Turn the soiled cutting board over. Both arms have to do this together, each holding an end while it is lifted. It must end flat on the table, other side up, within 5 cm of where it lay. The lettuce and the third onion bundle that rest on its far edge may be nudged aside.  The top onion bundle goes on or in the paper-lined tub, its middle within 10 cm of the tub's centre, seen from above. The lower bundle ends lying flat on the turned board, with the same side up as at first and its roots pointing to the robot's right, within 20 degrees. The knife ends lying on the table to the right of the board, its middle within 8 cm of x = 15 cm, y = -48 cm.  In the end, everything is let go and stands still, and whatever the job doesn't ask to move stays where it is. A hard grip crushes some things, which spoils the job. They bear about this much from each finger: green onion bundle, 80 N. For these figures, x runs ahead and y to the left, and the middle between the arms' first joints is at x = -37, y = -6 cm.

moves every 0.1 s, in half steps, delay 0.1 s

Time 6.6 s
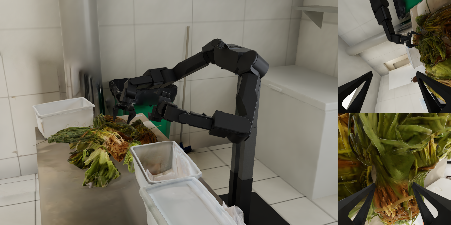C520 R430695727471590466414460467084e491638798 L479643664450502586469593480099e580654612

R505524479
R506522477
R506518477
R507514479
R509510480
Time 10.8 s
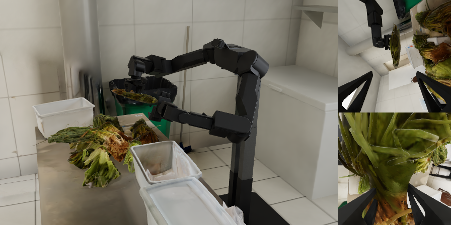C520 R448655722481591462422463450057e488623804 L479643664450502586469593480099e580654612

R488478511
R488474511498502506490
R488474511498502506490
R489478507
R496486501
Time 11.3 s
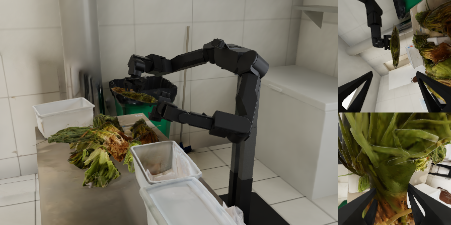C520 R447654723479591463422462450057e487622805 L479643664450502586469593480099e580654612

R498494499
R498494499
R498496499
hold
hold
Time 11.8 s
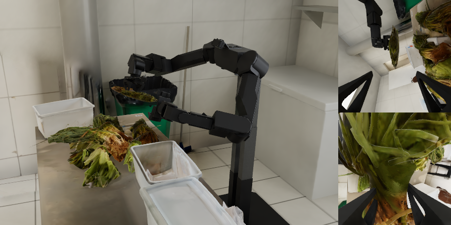C520 R447653723479590463422461451057e487621805 L479643664450502586469593480099e579654613

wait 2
L494500511
L488500521
L480500540
L475502548
L473502554
L471502551
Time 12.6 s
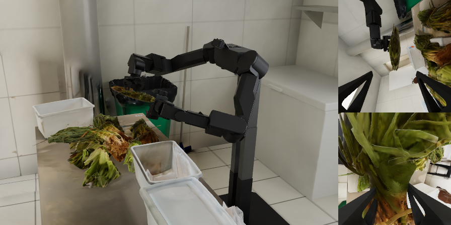C520 R447653723479590463422461451057e487621805 L474643673450501587468593480099e574655616

L473504546
L478504539
L481504531
L488504517
L489502513
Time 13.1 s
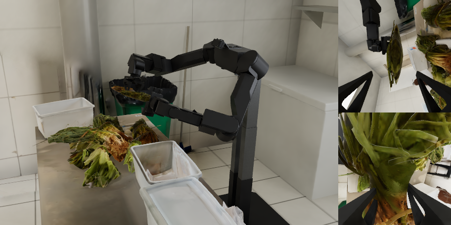C520 R447653723479590462422461451057e487621805 L469643682451501587468593481099e567656620

L490504511
L490504516
L490502516
L492504512
L492502512
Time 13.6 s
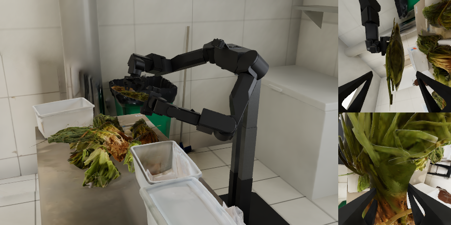C520 R447653723479590462422461451057e487621805 L467643685451501587468593481099e565657622

L492504512
L493504508500500500460
L495502502500498500460
L499504497498498499460
L501502498498500499460
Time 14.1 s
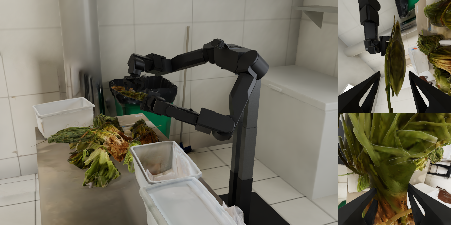C520 R447653723479590462422461451057e487621805 L466643687450501587468593481057e563657623

L500502500498500499460
L501500498497500501467
L503500499497500501475
L501500498499500502477
L502498501499500502477
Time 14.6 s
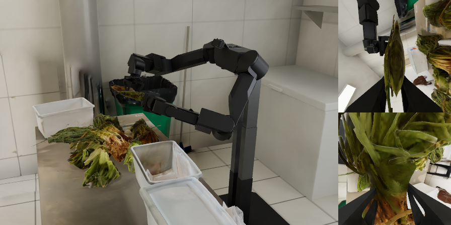C520 R447653723479590463422461450057e487621805 L466644687450502587469593480023e563657623

L502498501500500500477
hold
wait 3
R502502501500500500539
R502500501500500500539
R502502501500500500534
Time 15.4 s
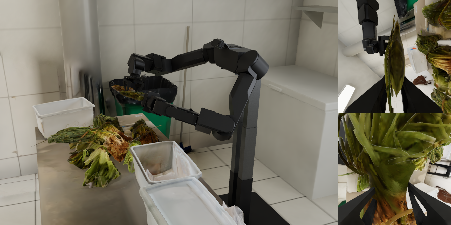C520 R447652723478590462422461451072e487621805 L466645687450503587470593480023e563657623

R503506503503500499513 L498494499
R503508503 L498490499
R503508503 L499492497
R501506503 L499492497
R505486510 L499492497
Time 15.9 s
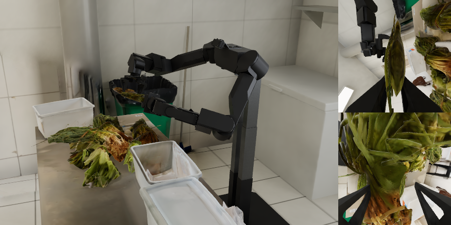C520 R447652722479590461422461452095e487620806 L466646687451504587471593479023e563657623

R511466518 L499494497
R508442530 L500496500
R508434537
R511438536e507424541
R508446545e515426548 L510496491503496499490
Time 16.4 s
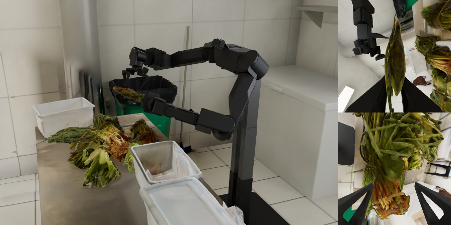C520 R450639727480590461422461452095e488611812 L466645687450504587470593479023e564657623

R504452561502502505500 L519494481506492496490
R501476547 L522496484505496498490
R500496549502504501490e520478539 L537502473508490494490
R497508556502504501490e523484542 L549500462515484488490
R487510580505510504488 L565494453513482488490
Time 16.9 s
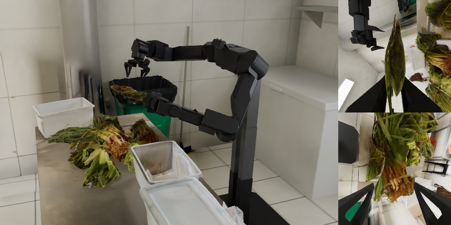C520 R451633737478589461422460452087e492602821 L469643682443500582476596484023e570658620

R484514581503510503494 L564492450512482489490
R488518572501508503490 L564486457513484492490
R490520571500508500493 L563488458513484492490
R487524574502508501491 L562492456512482491490
R484524571499508502495 L559496451509482493490
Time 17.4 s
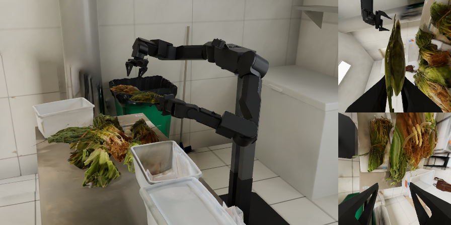C520 R448636755473589465421458456069e499603832 L482641668428496570488599494023e590659614

R481534566498508499494 L558500450506482494490
R482540564498508499500 L553500451506482494490
R477546560498508499500e522522522 L552502448506482494490
R476550555499508497500e521520520 L550504448504482495490
R477554553501506498500 L549506445503480497490
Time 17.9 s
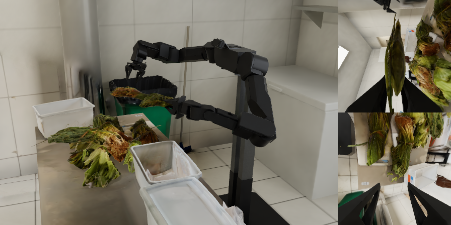C520 R443646770470589465420456458062e505610838 L495640652415495553495600501023e610656610

R475560546 L549506445503480499490
R481560538498504495500 L545508444501482498490
R478556533e506500506 L543508443499482497490
R483548517e502484505 L542510440498480499490
R494546530506500496500 L541508442498480499490
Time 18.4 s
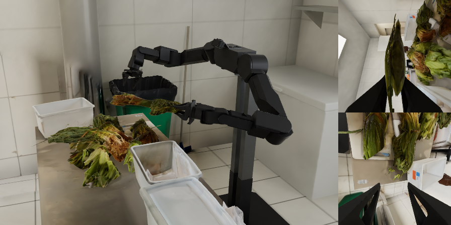C520 R438658778470588464420456460062e507616840 L504642637407495537496600502023e625653610

R489520532 L539510442498482499490
R495508520 L539510442498482499490
R499504508 L537514437499480497490
R497502508e501478504 L538516433499478497490
R500502506e501474504 L537518430499478497490
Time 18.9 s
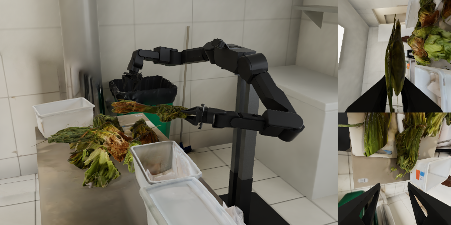C520 R437662780470589465420457459062e507614841 L513643622402494519494600501023e637649612

R499502516 L536518426499478497490
R499502510 L536520428499478497490
L538518427499476497490
L538520427501476498490
L538522428501478498490
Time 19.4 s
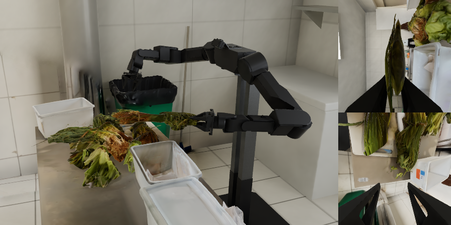C520 R437662782470589466419458459062e507611841 L523645604400494498494600499023e647647616

Re499480502 L535532430501478496490
Re501478503 L536536428501478496490
R500500506 L533544431499478497490
L530552432499478497490
R501502496 L525564439501480496490
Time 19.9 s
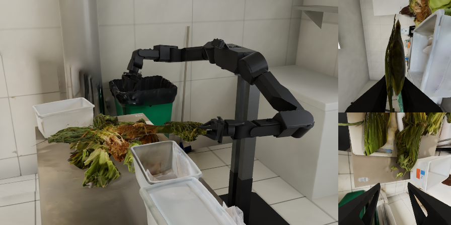C520 R437662782470589466419458460062e507609841 L529650590402493482493600499023e651648619

R499500496 L524568443499482496490
L516566453499486496490
L508560465501490496490
Re499484502 L500546475501492498490
R501496498e499482502 L498526487
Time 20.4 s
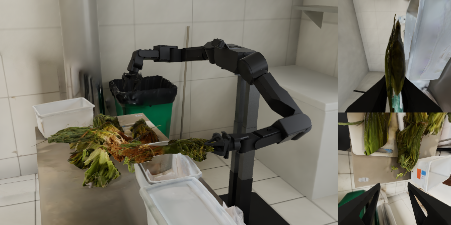C520 R437663781471589465419458460062e507608841 L535665578406495467495600499023e650654623

R500498506 L497522490498498499490
L497522490
L495524490499498497490
L497522490
L496518494499498497490
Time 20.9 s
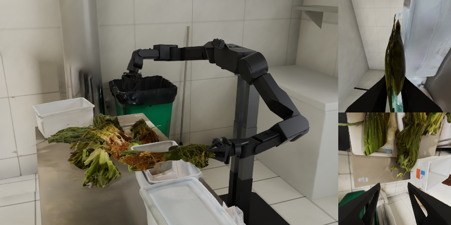C520 R437662782470589466419458460062e507607841 L536669575406495465495600499023e649656624

L496516494
L495516496
L496518494496500499490
L496516494
Re499488502 L496516501
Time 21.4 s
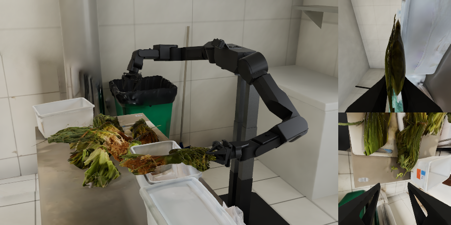C520 R437663782470589466419458459062e507606841 L536671573407494463494600498023e648657625

Re500488500 L495514502
L495512502
L495512502
L495512502
L497508503
